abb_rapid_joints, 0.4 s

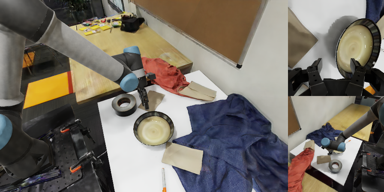R joints -183 -54 109 -138 -119 14, 546 -10 98, -12 -48 -87, -23 -84 50, 58. Camera 308 -492 711, 31 63 -71, 84 -53 -10
MoveAbsJ [-182.6,-54.3,109.3,-138.0,-119.1,14.2], vmax, fine, tool0;
g_MoveTo 58.1;

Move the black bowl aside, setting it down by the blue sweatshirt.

MoveAbsJ [-184.3,-51.3,110.7,-143.5,-119.3,12.2], vmax, fine, tool0;
g_MoveTo 37.0;
